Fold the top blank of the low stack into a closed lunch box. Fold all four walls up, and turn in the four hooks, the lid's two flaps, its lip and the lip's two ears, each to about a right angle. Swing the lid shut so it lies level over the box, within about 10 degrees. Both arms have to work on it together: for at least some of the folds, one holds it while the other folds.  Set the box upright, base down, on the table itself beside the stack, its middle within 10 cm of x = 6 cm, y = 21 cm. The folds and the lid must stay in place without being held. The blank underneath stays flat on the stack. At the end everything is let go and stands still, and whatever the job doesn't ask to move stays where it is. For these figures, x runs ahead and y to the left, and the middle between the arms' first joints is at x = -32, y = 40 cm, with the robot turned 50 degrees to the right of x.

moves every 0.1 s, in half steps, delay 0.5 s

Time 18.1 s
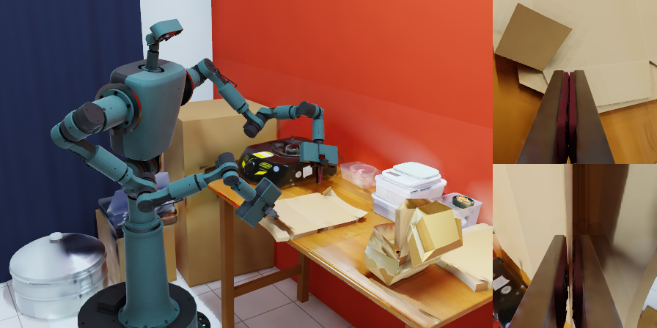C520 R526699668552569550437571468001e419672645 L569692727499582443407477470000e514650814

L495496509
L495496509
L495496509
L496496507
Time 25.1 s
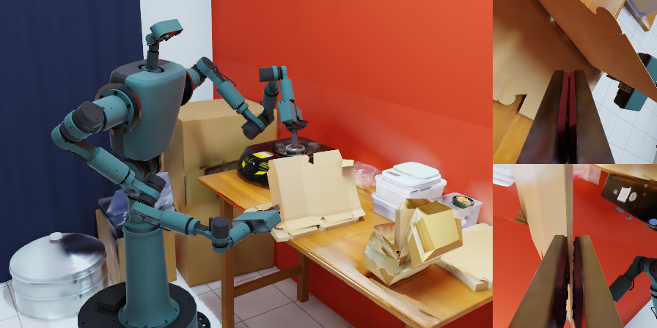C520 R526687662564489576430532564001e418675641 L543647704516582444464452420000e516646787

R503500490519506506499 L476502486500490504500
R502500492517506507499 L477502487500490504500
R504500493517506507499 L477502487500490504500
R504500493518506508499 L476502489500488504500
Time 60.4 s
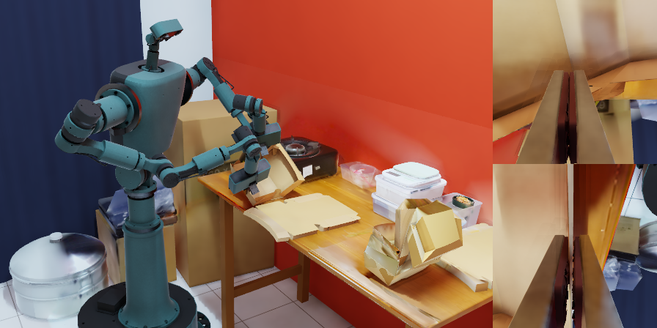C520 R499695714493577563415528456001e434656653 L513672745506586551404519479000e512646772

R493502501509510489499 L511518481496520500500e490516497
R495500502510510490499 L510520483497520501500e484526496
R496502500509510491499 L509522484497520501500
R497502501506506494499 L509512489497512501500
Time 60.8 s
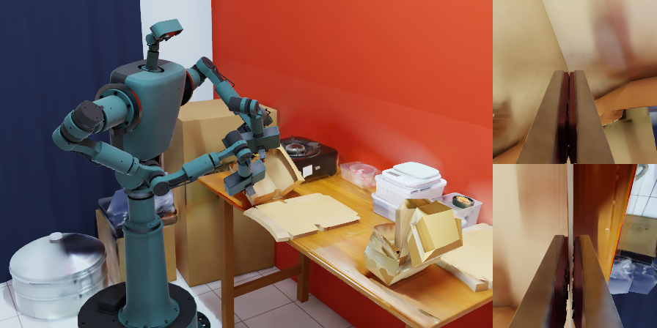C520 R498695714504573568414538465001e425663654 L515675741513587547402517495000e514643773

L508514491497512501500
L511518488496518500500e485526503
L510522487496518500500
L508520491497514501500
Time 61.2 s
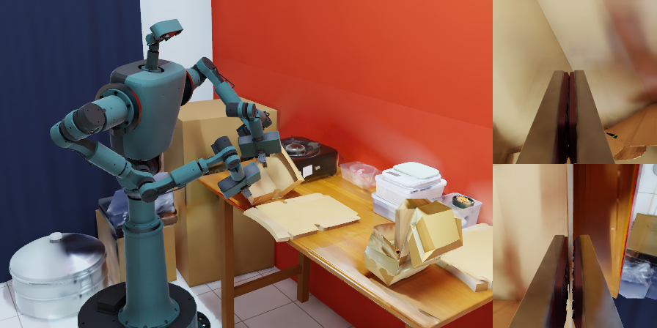C520 R497696714515567572415546475001e417668655 L518679737520588542402518510000e513645773

L509516491499512502500
L509516491497512501500
L508518493497512501500e482526504
L507516495497512501500e480528503
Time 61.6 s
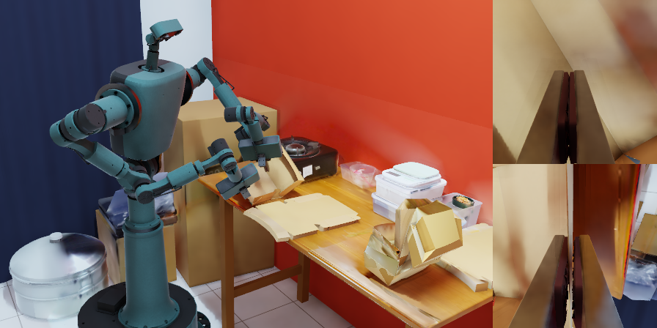C520 R497696714517566573415547476001e415669655 L520683735525589537404518521000e511649774

L506514494497508501500
L506512494498508499500
L503508495
L504508497500504500500e474526493
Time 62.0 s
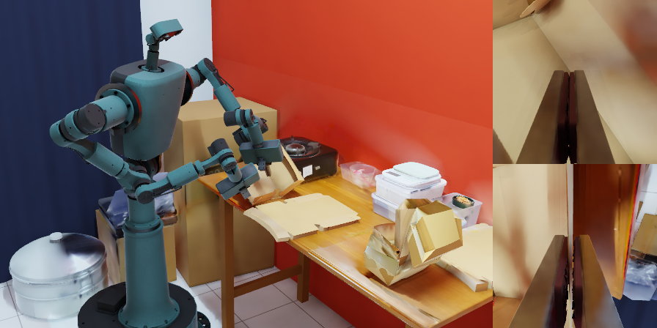C520 R497696714516566573415547476001e415669655 L522686733528590533407517531000e509652775

L504508497499506502500e469532494
L501510498499504502500
L504508497500506500500
L504508497
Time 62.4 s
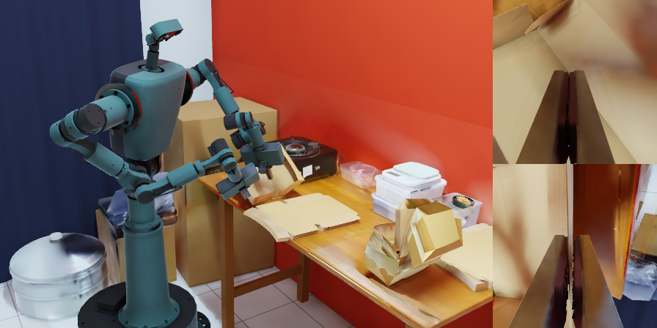C520 R497696714516566573415547476001e415669655 L523689732530591530409518537000e506656776

L504508497497504501500e475522495
L504506497e469528494
L503508499500502500500
L502508497500506500500
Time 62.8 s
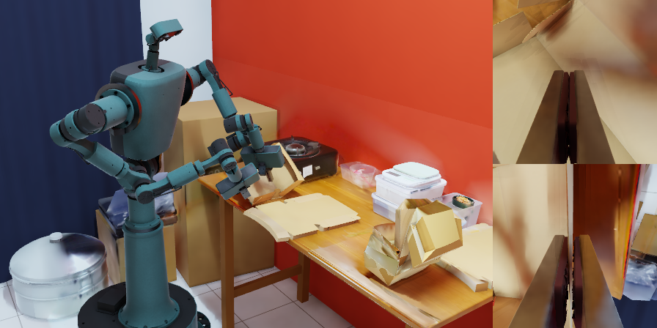C520 R497696714516566573415547476001e415669655 L523690731530591528410517540000e503659776

L504506497
L503506499500504500500e476518494
L504506497e470522492
L501508498497502501500
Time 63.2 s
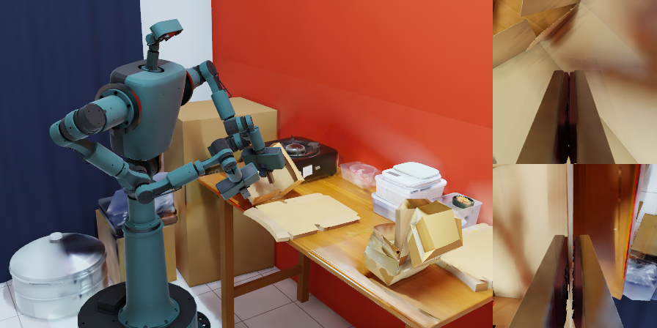C520 R497696714517566573415547476001e415669655 L524692731531591527411517542000e500662776

L502506497497504501500
L504504497
Le483510493
Le483510493
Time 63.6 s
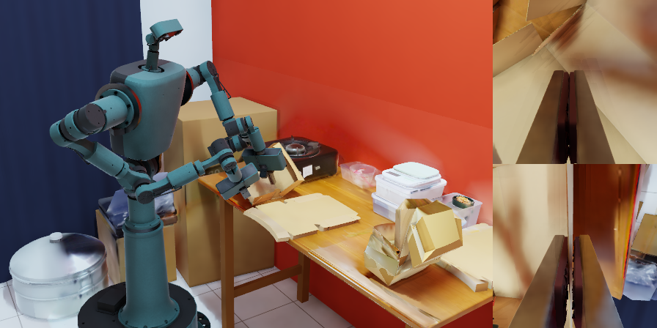C520 R497696714517566573415547476001e415669655 L525693730532591526413518545000e498664776

hold
hold
hold
hold
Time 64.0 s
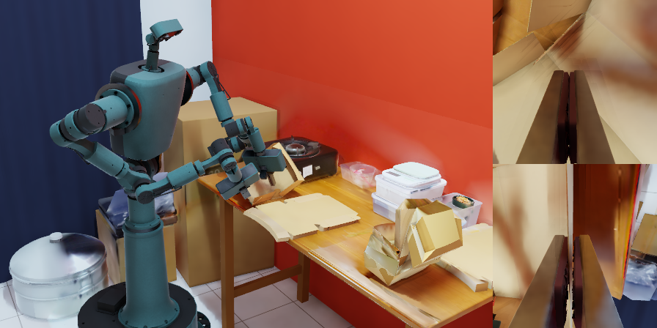C520 R497696714517566573415547476001e415669655 L526694730532591524413518547000e496665775

hold
L506512501
L511522501
L512524500
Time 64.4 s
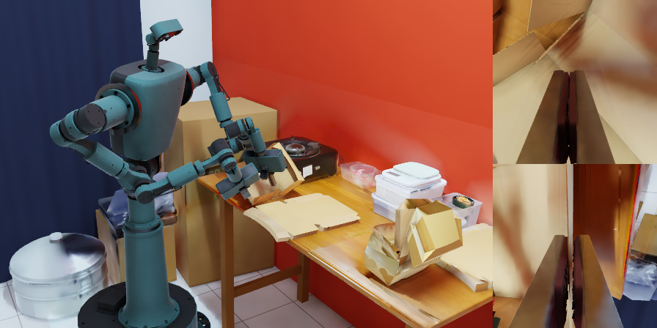C520 R497696714517566573415547476001e415669655 L526694730532592524413518547000e495666775

L512524500e478516499
L507516499e472518493
L503510490
L506506485
L506506485
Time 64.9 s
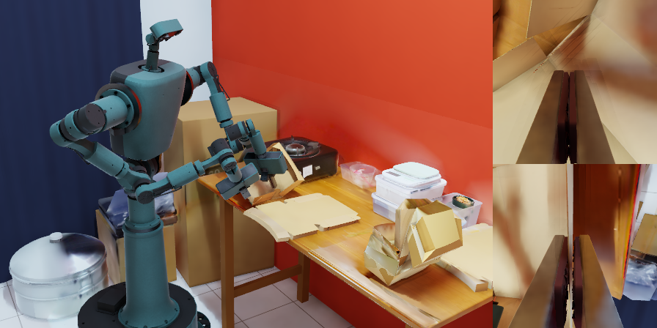C520 R497696714517566573415547476001e415669655 L528698730532592524413518547000e493667775

L506506485e483504481
L499492493498500503500e477506480
L489480499493496508500
L490476501492494507500
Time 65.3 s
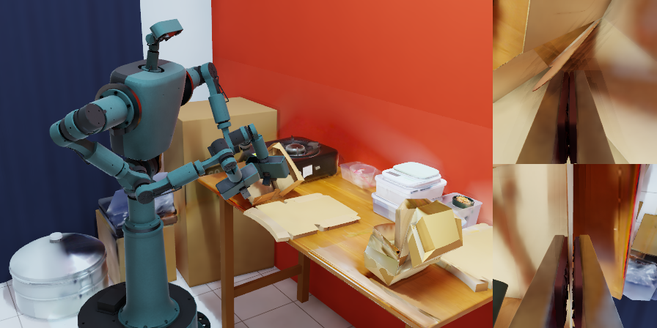C520 R497696714517566573415547476001e415669655 L529701728532591525413518546000e490669774

L493474501492494507500
L493474501493494508500
L493478501494496506500
L495478502494496506500
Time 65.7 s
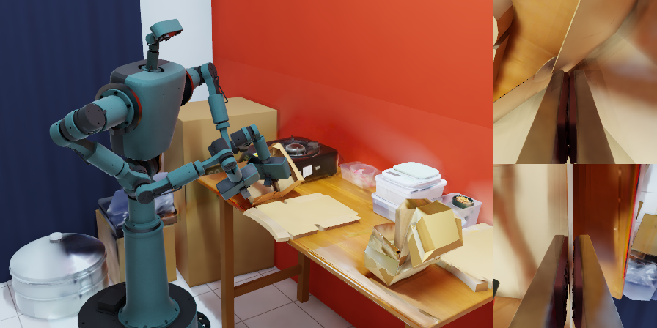C520 R497696714517566573415547476001e415669655 L529699727530593523412517545000e489668771

L495474502493494508500
L495474502493494505500
L495472502493494505500
L495472502493494508500
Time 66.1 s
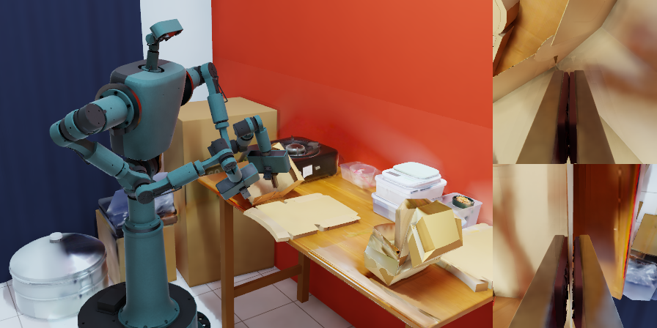C520 R497696714517566573415547476001e415669655 L527693727523595518410514540000e489667769

L495472502493494508500
L496482500495496504500
L497482501495498504500
L496476503494496506500
